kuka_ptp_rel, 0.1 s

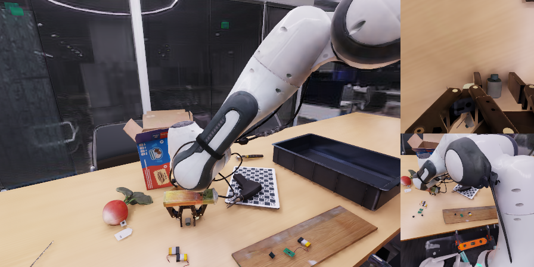R joints 18 41 6 -104 -9 146 56, 586 270 14, 0 0 -100, 44 90 0, 40. Camera 106 480 506, 83 -46 -32, -49 -87 -2

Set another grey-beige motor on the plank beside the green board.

PTP_REL {A1 -0.05, A2 -0.07, A3 0.06, A4 -0.10, A5 -0.05, A6 0.02, A7 0.03}
GRIP(40.3)
